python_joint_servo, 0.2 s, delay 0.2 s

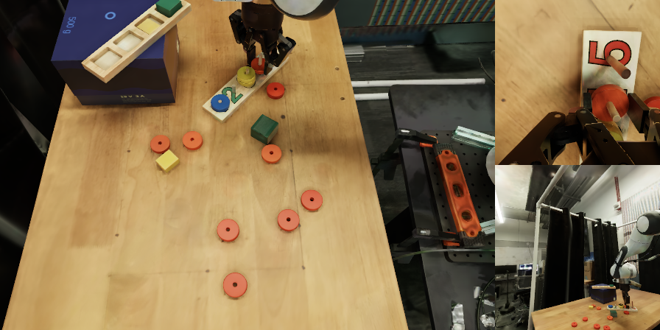R joints 0 18 -17 -122 8 139 -77, 547 -166 29, 0 -1 -100, -81 59 0, 37. Camera 545 335 554, 2 -45 -89, -100 -6 0
arm.servo_j([-0.008, 0.318, -0.288, -2.133, 0.136, 2.433, -1.338])
arm.gripper.move(0.037)

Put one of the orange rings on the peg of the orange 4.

arm.servo_j([-0.018, 0.331, -0.280, -2.121, 0.146, 2.432, -1.353])
arm.gripper.move(0.000)
